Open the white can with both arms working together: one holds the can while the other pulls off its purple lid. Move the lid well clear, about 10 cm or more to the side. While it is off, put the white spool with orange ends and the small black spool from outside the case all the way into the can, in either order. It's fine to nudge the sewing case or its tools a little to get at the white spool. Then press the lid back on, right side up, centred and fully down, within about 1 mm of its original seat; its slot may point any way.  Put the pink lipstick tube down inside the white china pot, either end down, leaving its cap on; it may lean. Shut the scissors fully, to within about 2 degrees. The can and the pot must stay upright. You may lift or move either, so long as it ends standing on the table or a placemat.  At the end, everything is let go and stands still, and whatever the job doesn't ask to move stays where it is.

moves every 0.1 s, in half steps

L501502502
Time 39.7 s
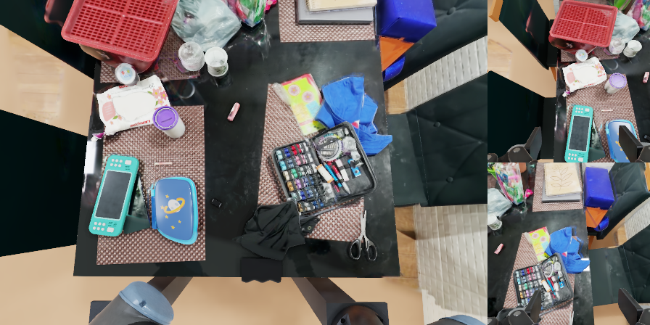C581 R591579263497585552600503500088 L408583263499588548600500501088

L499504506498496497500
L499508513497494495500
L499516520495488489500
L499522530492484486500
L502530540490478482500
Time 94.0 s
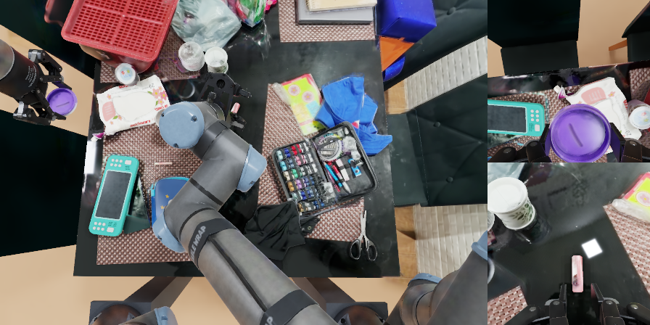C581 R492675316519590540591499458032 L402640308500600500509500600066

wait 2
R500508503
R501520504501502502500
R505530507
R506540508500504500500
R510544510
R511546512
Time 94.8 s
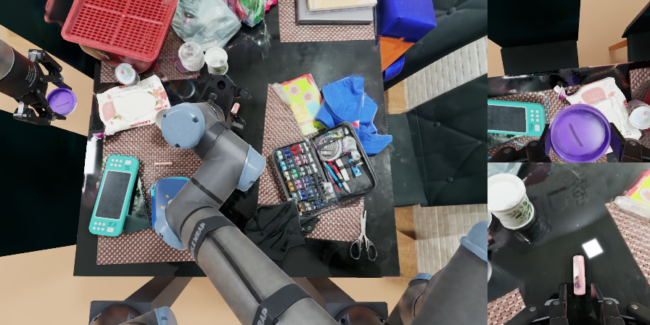C581 R492678317519590540590500457032 L402640308500600500509500600066

R512544514
R510542515
R510538515
R509536513
R508530511
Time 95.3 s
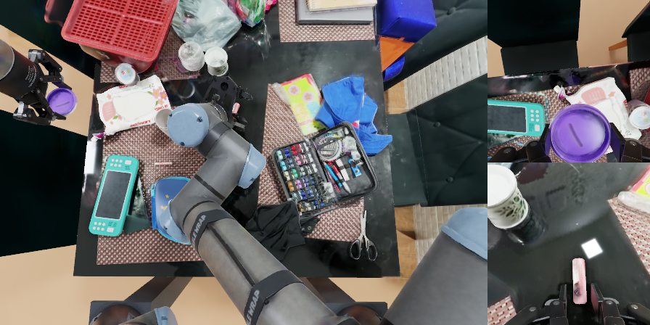C581 R493683319519590540590500457032 L402640308500600500509500600066

R507524510
R505516507500502500468
R505512504500502500468
R504508502500502500468
R503508500
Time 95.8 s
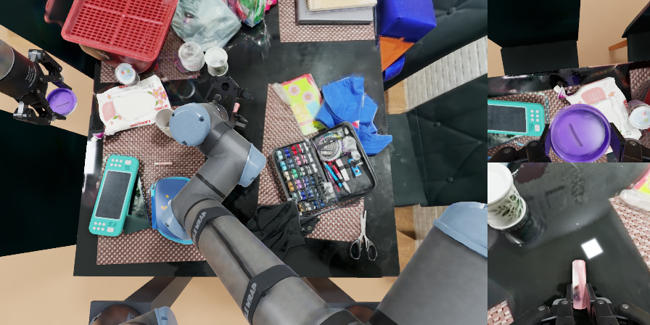C581 R493685319519590540590500456017 L402640308500600500509500600066

R503506500500500500482
R503506500500500500485
R503506500500500500485
R503506498497500500485
R503506498
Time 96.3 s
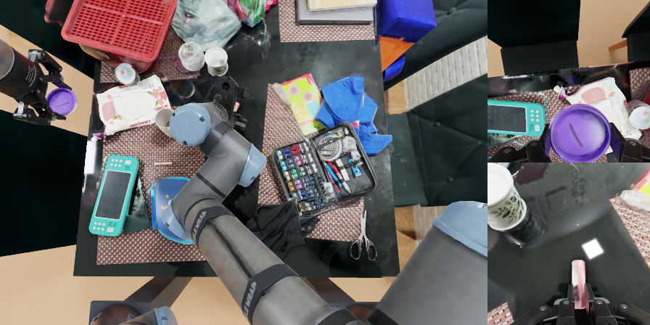C581 R493685320519590540590501456016 L402640308500600500509500600066

R503506498
R503506498
R503506498
R503494498
R503484498
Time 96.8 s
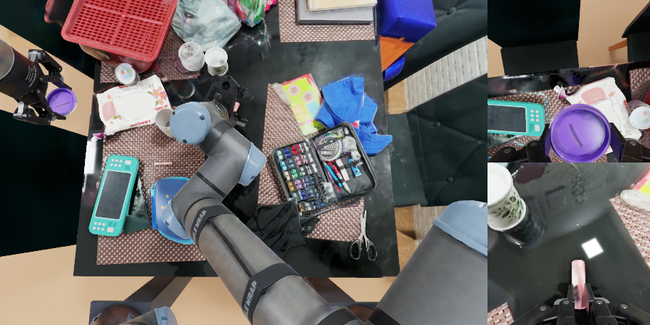C581 R493685320519590539590500456016 L402640308500600500509500600066

R503472498
R503462498
R500452500
R500448500
R499450498499506506490
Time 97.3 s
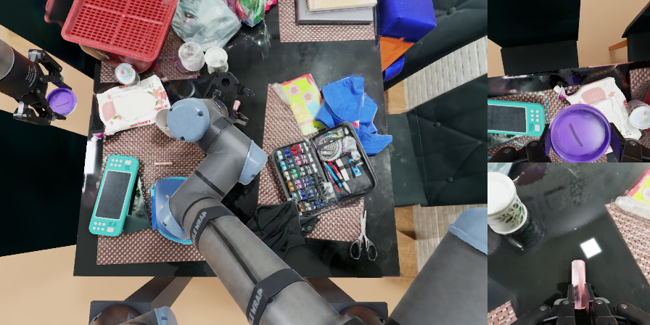C581 R494681319520590539590499456016 L402640308500600500509500600066

R499450498496512512490
R499450498492522520490
R497450500490530527490
R497450500487534531490
R497450500486538532490
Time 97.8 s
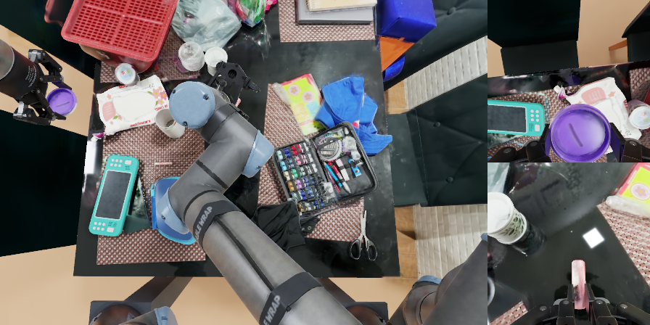C581 R494674319515593533584506446016 L402640308500600500509500600066

R499448498486538532490
R499448498484540533490
R499448498485540535490
R499448498485540535490
R497450500487536531490
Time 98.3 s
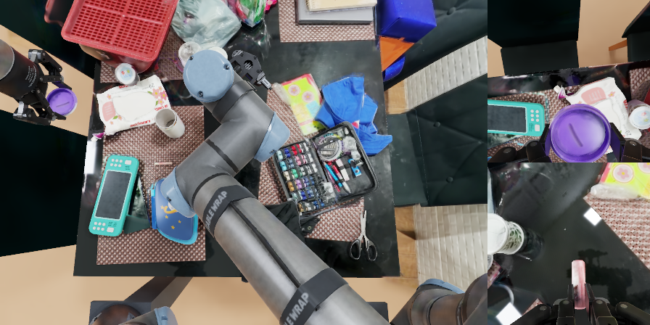C581 R494667319504597523569514429016 L402640308500600500509500600066

R497454500488532528490
R497466500492524520490
R499476498495516513490
R499484498496508508490
R499488498498504504490
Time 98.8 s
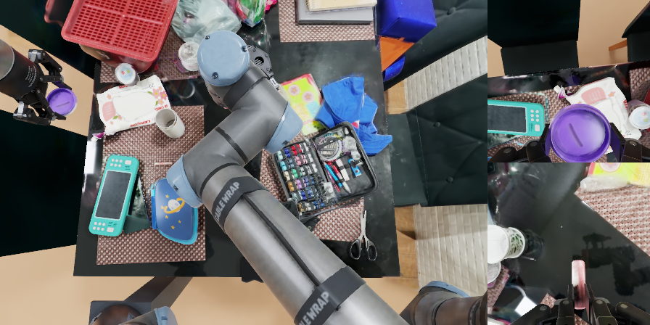C581 R493663319497598519558517421016 L402640308500600500509500600066

R500492500
R500492500
R500494500
R500496500
hold
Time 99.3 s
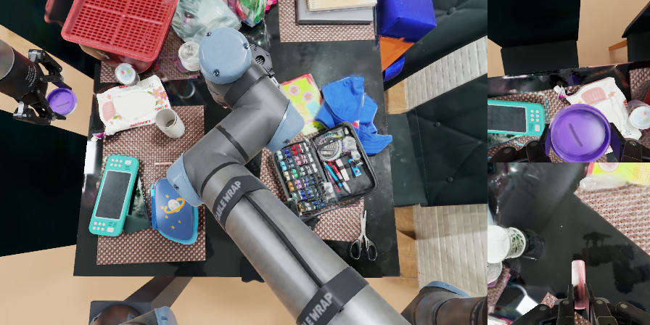C581 R493662319496598519558517420016 L402640308500600500509500600066

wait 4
R496502505500504503490
R483502521496514512490
R469504546494532526490
R452506575489550540490
R441506605482566554490
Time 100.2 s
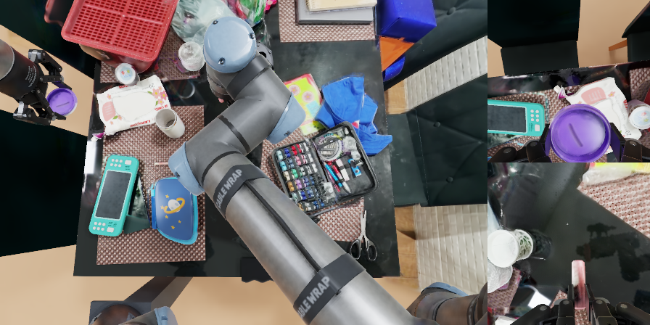C581 R490662324489598518547521414016 L402640308500600500509500600066

R434502629476578563490
R437498647470584572490
R444492657467586575490
R457488655466582573490
R471486643464574567490
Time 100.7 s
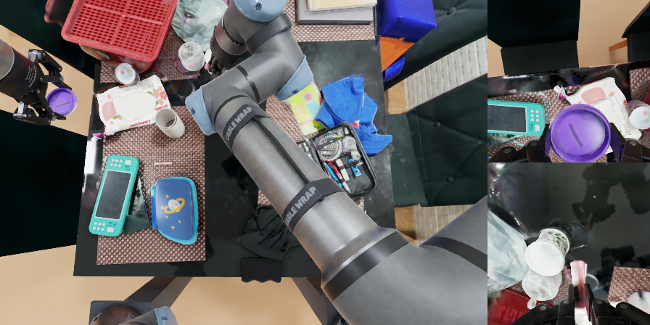C581 R481660345461591515499515401016 L402640308500600500509500600066

R483486622469560556490
R491490592475544544490
R498496560483528529490
R500500534490516517490
R500504517494508509490
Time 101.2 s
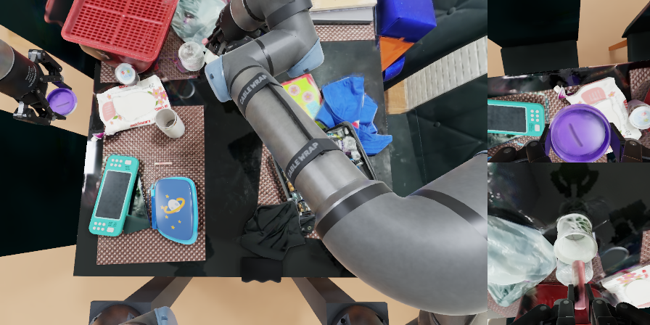C581 R479658358445582515475501403016 L402640308500600500509500600066

R500506507498504504490
R501506504
R500508503
R500508500
R500506500
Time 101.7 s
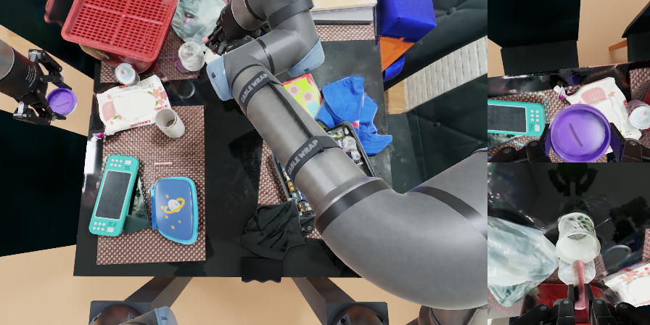C581 R479658359444582515474500403016 L402640308500600500509500600066

hold
hold
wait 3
R500510497
R502520496
R502530496
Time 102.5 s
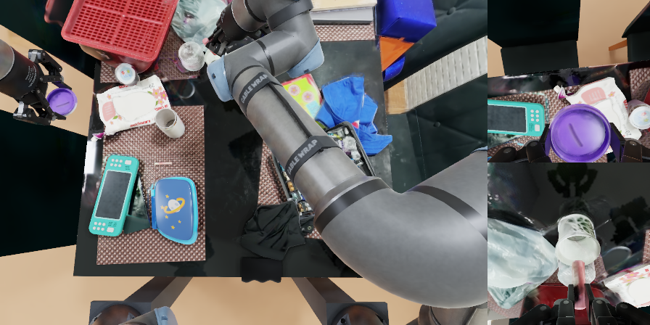C581 R479660359445582515474500403016 L402640308500600500509500600066

R503536498
R502540499
R502542499
R500542500
R500542500
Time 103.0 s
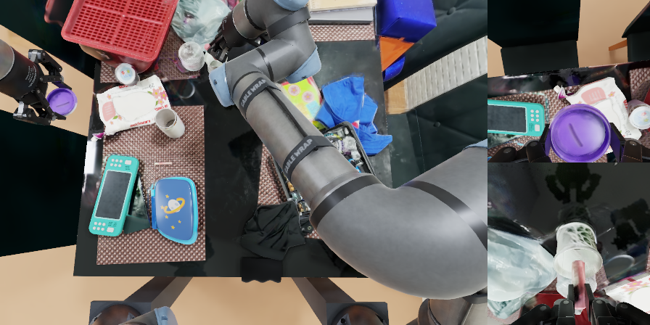C581 R479665358445582515474500403016 L402640308500600500509500600066

R500542500
R500542500
R500540500
R500540500
R500538500
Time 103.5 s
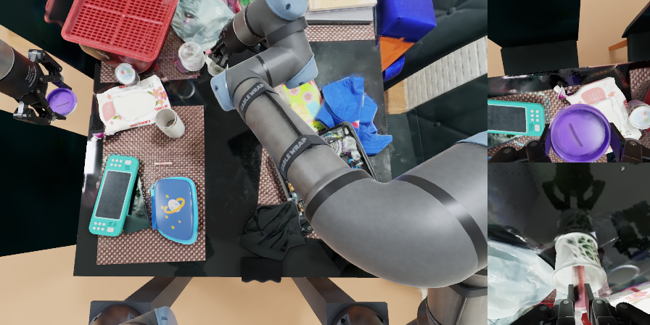C581 R479672358445582515474500403016 L402640308500600500509500600066

R500536500
R500528500500500500514
R500518500500500500506
R500512500500500500506
R500506500500500500506
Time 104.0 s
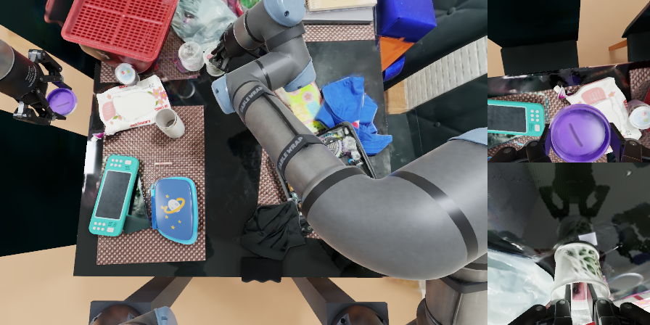C581 R479675358445582515474500403022 L402640308500600500509500600066

hold
hold
hold
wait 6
R500488500
R500476500
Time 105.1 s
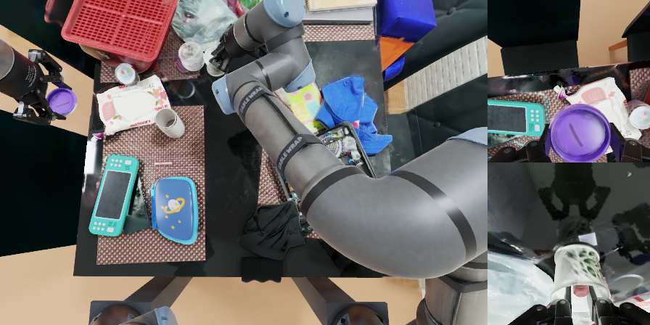C581 R480676358445582515474500403021 L402640308500600500509500600066

R501464502
R500454503
R500448503
R500446503
R500446503500500500540
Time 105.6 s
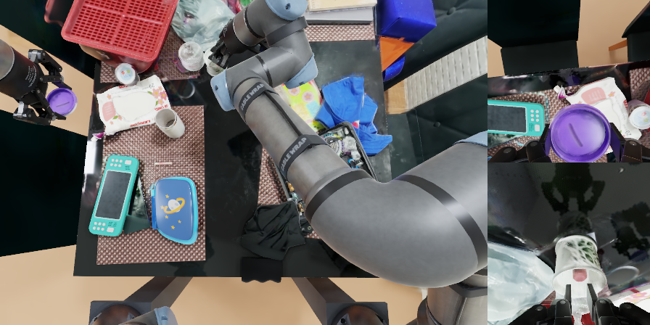C581 R480671358445582514474500403021 L402640308500600500509500600066

R500446503500500500540
R500456503500500500540
R500468503500500500540
R500478503501500502540
R500486503501500502538
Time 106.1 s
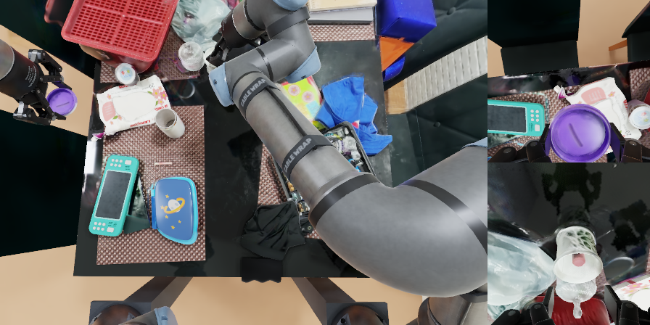C581 R480666358445582514474499403062 L402640308500600500509500600066

R498488501501500502526
R498490501501500502526
R498492501501500502515
R498494501
hold
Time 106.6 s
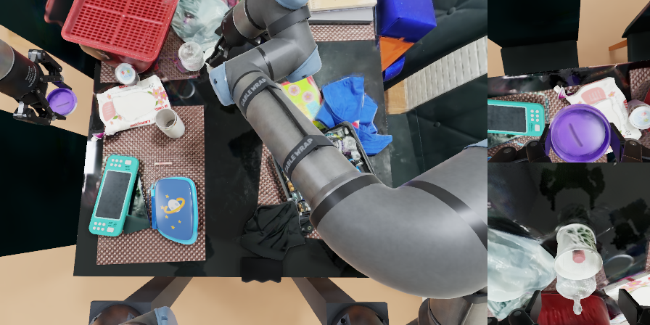C581 R479665358444582514474500403088 L402640308500600500509500600066

hold
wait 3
R503500498500500497500
R511496492502496496500
R523490481504492492500
R537484466506486491500
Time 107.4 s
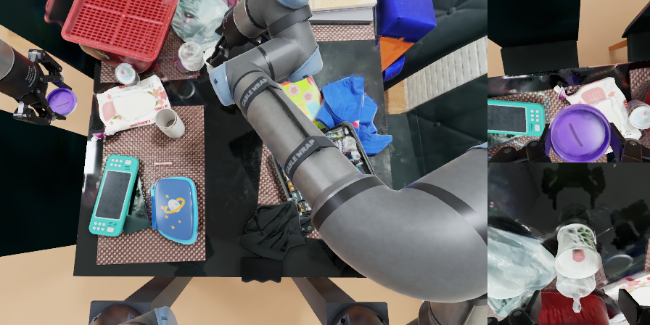C581 R480664358445582515475501403088 L402640308500600500509500600066

R553476450508478487500
R570470436511472485500
R585464419513466481500
R600462403516460477500
R615460385516454474500
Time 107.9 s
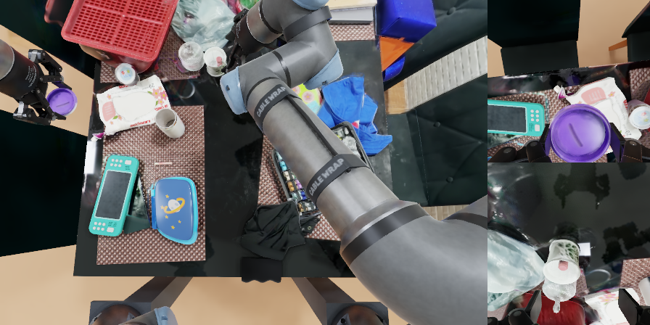C581 R491658348450586512491508401088 L402640308500600500509500600066

R628460366517448471500
R641462350518442470500
R653468332517438469500
R662474316515434470500
R668482301514430471500
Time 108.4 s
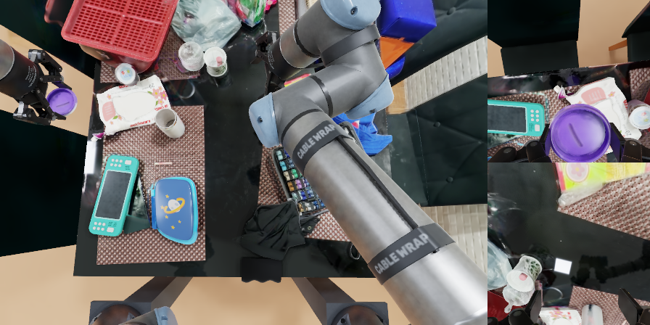C581 R512652325461592507522517404088 L402640308500600500509500600066

R629490343510444476500
R633498334508442477500
R637504323507438478500
R653512300506432477500
R623514338503444480500
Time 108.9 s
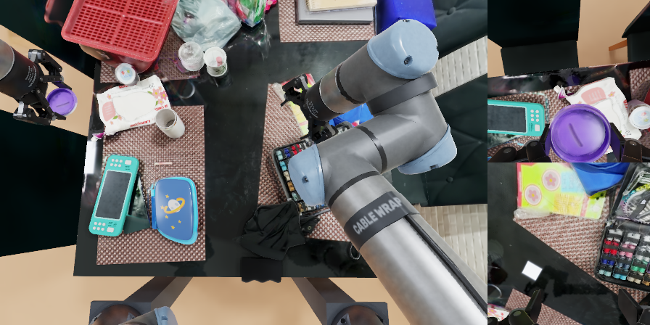C581 R533651299471596501554517417088 L402640308500600500509500600066

R630522326502442482500
R634530315500438483500
R645540296499432481500
R615534336500444486500
R617542330497442485500
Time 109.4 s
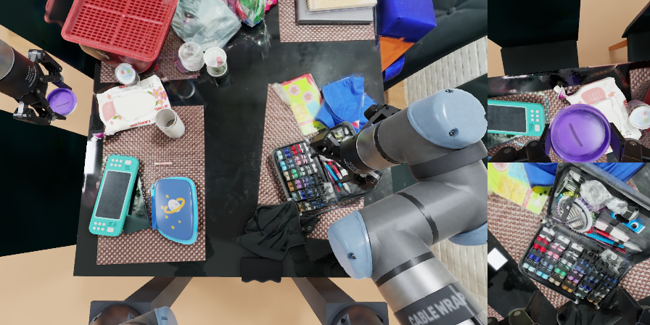C581 R553655272481598494578511439088 L402640308500600500509500600066

R618550327495440486500
R624558315494436487500
R625566309492434489500
R620570313490436490500
R613570323489440491500
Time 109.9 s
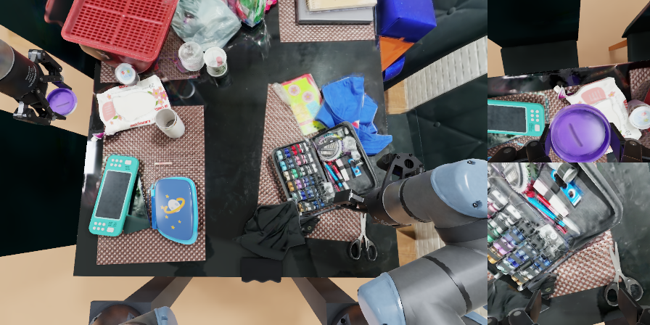C581 R571663245491599486594504467088 L402640308500600500509500600066

R600568339490446492500
R587562359491452494500
R573556381492458496500
R558546405492466496500
R542534431493476497500
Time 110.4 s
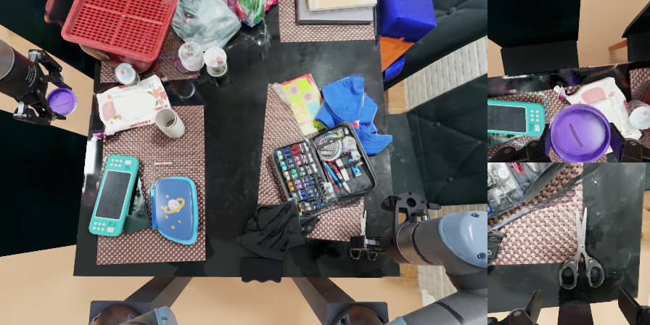C581 R583672225497598481600501490088 L402640308500600500509500600066

R528524456496484498500
R516514474497492500500
R510508486
R504504492
R504504495
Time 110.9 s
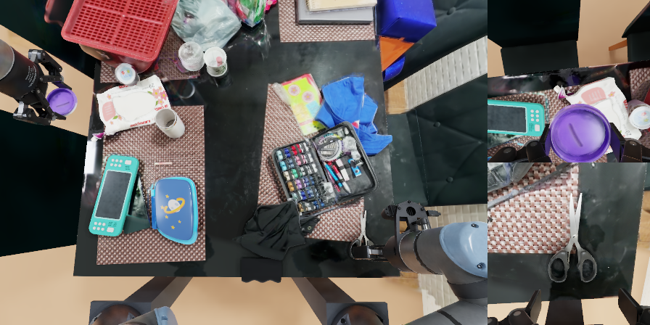C581 R586674221499598480600500495088 L402640308500600500509500600066

R502502496
R500502497
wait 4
L525508504
L589532516
L677562522
L762592519
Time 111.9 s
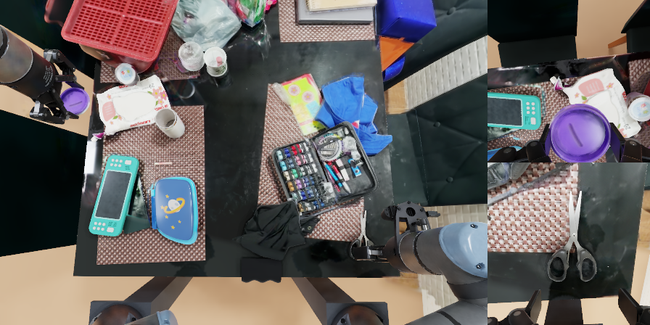C581 R586674221499598479600500495088 L412643310500600500509500600066

L729580513
L761590495
L691566490
L701570476
L671558473
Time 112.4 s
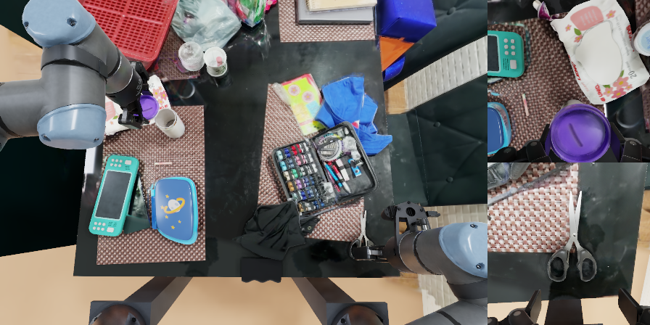C581 R586674221499598479600500495088 L446655310500600500509500600066

L628544476
L583530483
L544516489
L521510495
L508504497
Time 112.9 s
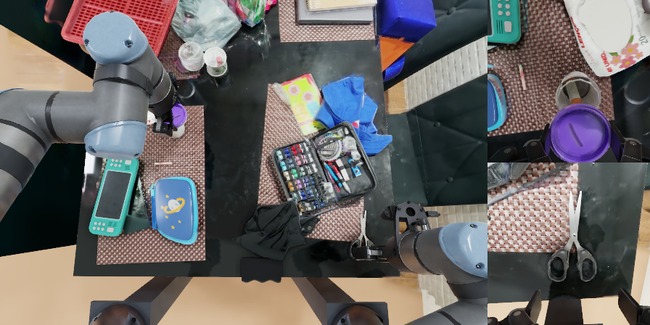C581 R586674221499598479600500495088 L460660307500600500509500600066

hold
L494498502
L491496501
L491496501
L491496501
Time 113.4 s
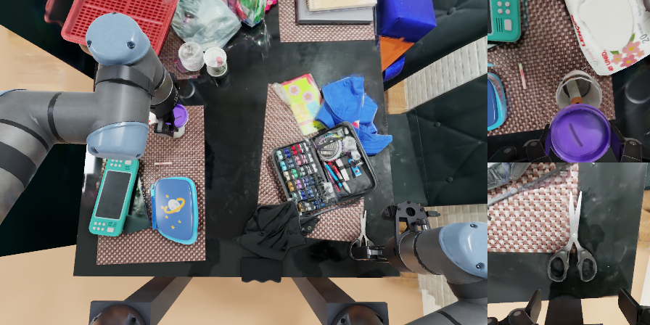C581 R586674221499598479600500495088 L460660307500600500509500600066

L494496502
L498496501
hold
hold
hold
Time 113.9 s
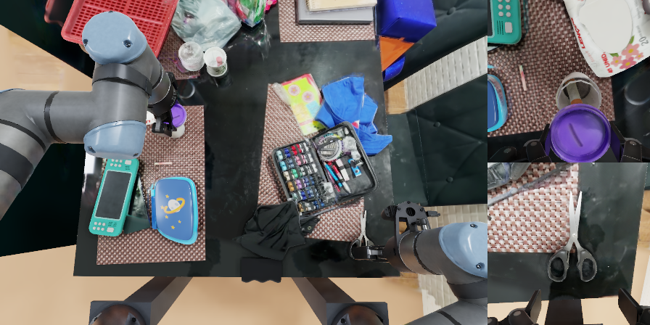C581 R586674221499598479600500495088 L459659307500600500509500600066

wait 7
R500510500 L490506502
R497520500 L481510501
R496530501 L472514502
R493538500499502498500 L465518502
R490540500 L462520502
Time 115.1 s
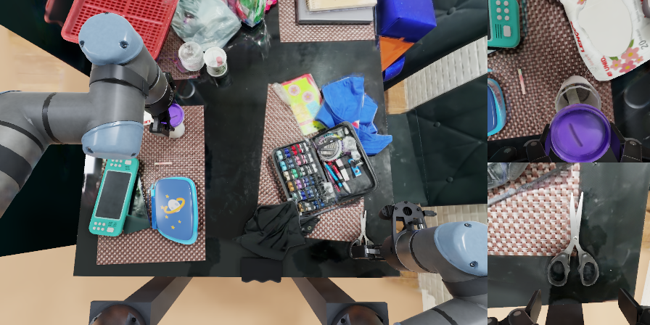C581 R585677221499598479600500495088 L457660308500600500509500600066

R490542500499504498500 L462522502
R492542499 L470526502
R493544497 L474530501
R496542498 L483530500
R496542498 L490528500
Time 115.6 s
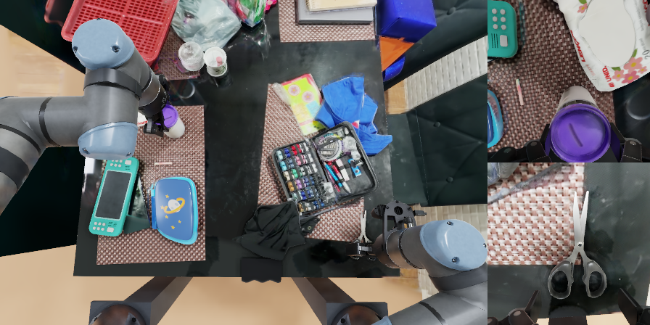C581 R584683221499598479600500493088 L453664308500600500509500600066

R499538498 L494526499
R499534498 L497522500
R499528498 L497518500
R500522497 L497512500
R500514497 L497508500
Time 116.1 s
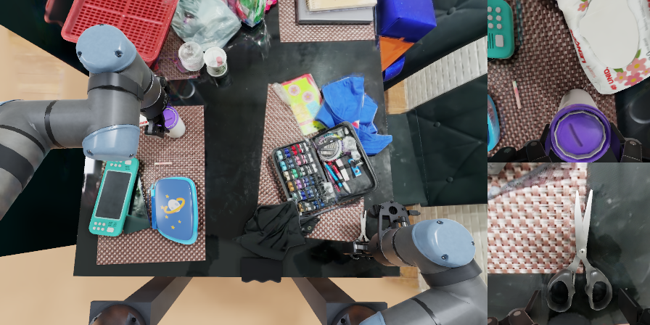C581 R584688221499598479600500493088 L452667308500600500509500600066

R500508497 L499506498
R499504498500500500460 L499504498498500501514
R499504498500500500460 L498504497498500501514
R499502498500500500460 L498504497498500501514
L498504497498500501514
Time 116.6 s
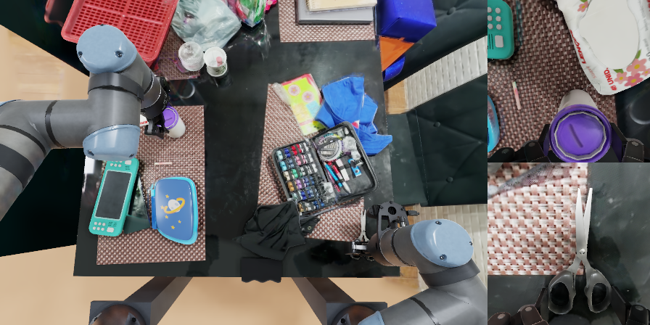C581 R584689221499598479600500493069 L452667308500600500509500600074

R499502498500500500460 L499504498499500498511
R502500499500500500460
R502500499500500500460
R502500499500500500460
hold
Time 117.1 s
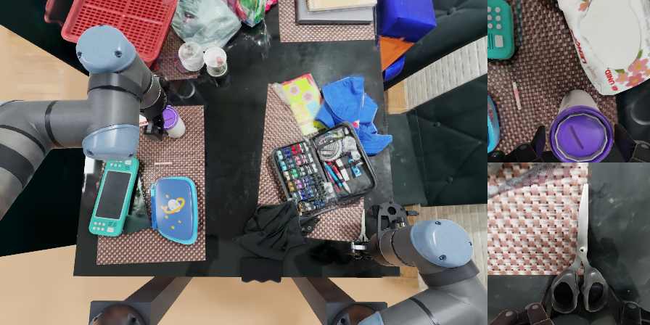C581 R584689221499598480600500493065 L452667308500600500509500600080

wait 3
L500488500
L500478500
R502500499500500500516 L500468500
R502500499500500500516 L500458503
R502500499500500500516 L501456502
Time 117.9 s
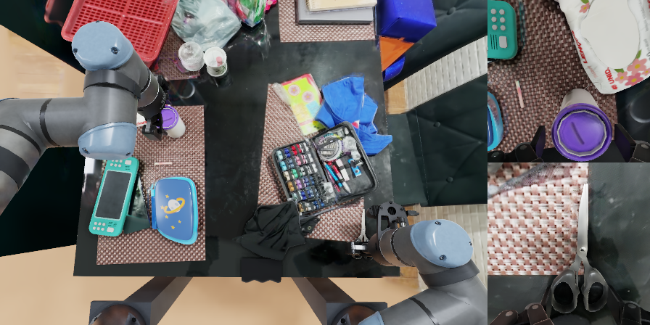C581 R584689221499598480600500493066 L452665308501600499509501600080

R502500499500500500516 L501454502
R500500500500500500512 L501454502
L501454502
R500490500 L500454503
R500480500 L500454503
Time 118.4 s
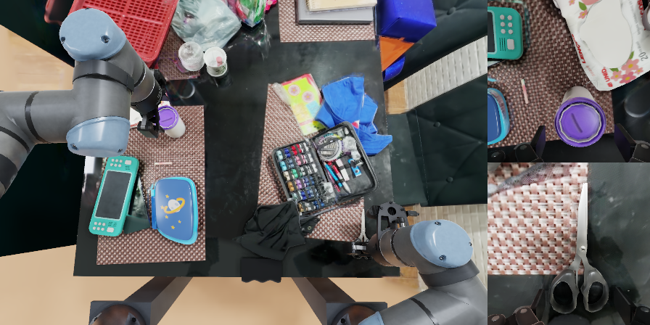C581 R584689221499598479600500493080 L452659308501600499509501600080

R500472500 L500464503
R500468503 L501474502
R500470503 L501482502
R500472503 L501488502
R500474503 L501492502
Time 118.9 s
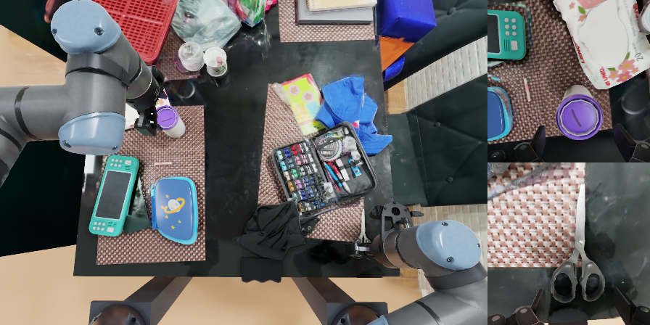C581 R584685221499598479600500493080 L452655308501600499509501600080

R500474503 L501494502
R498478501 L501496502
R498478501
R498480501
R500482503
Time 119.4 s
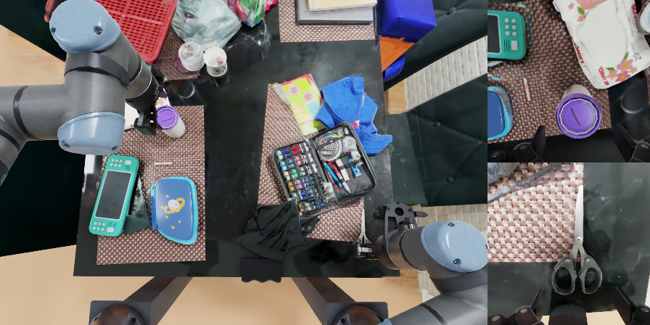C581 R584682221499598479600500493080 L452655308500600500509500600080

R500484503
R500486503
R500486503
R498488501
R498488501
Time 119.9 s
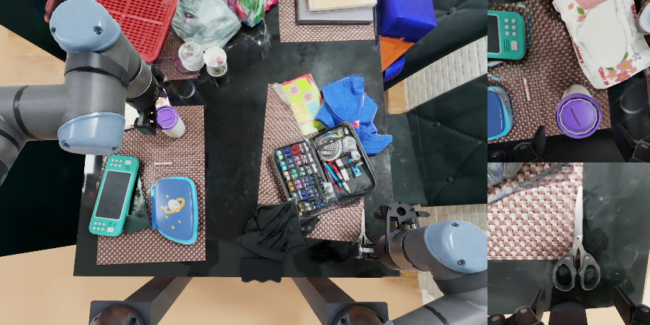C581 R584680221499598479600500493080 L452655308500600500509500600080

R498490501
R498490501
R500490503
R500490503
R500490503
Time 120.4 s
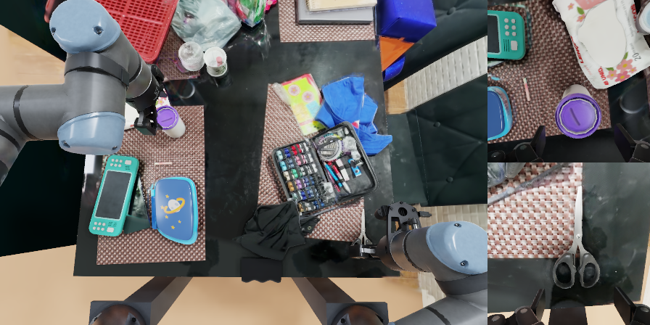C581 R584679221499598479600500493080 L452655308500600500509500600080

R500490503
R498488501
R498488501
R498490501
R498492501
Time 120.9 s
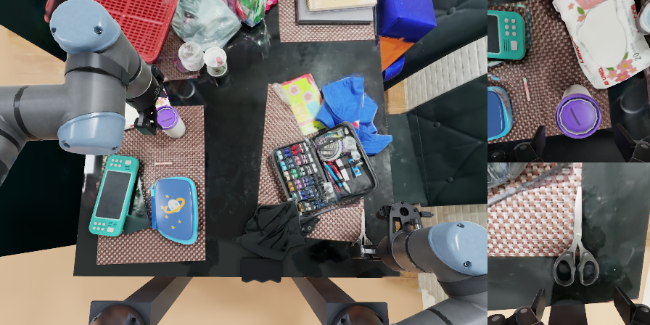C581 R584677221499598479600500493080 L452655308500600500509500600080

R500494503
R500496503
R500496503
hold
hold
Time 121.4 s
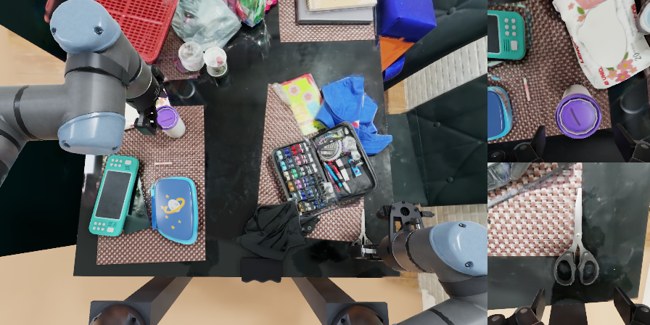C581 R584677221499598479600500493080 L452655308500600500509500600080

hold
hold
hold
hold
hold
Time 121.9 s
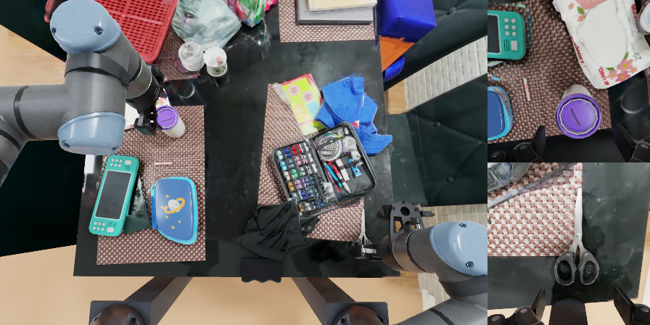C581 R584676221499598480600500493080 L452655308500600500509500600080

hold
hold
hold
hold
hold
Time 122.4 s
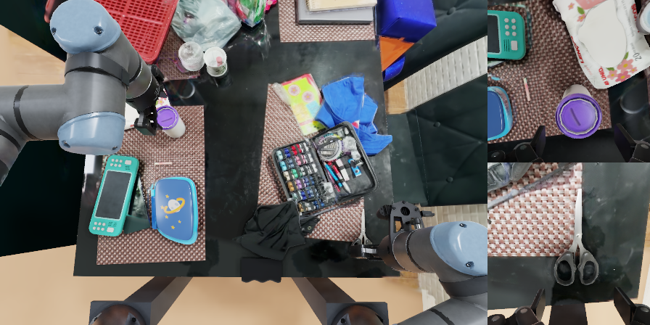C581 R584676221499598480600500493080 L452655308500600500509500600080

done
